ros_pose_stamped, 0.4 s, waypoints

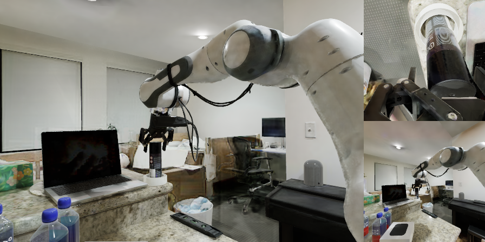R 778 -171 252, 33 -8 -94, 22 98 0, 82. Camera 23 399 365, 72 -70 1, -70 -72 -1
pose: {position: {x: 0.7778, y: -0.1706, z: 0.2519}, orientation: {x: 0.108, y: 0.979, z: -0.021, w: 0.170}}
gripper: {position: 0.0819}

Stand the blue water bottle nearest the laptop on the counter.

pose: {position: {x: 0.7398, y: -0.1530, z: 0.2900}, orientation: {x: 0.108, y: 0.979, z: -0.020, w: 0.170}}
gripper: {position: 0.0817}
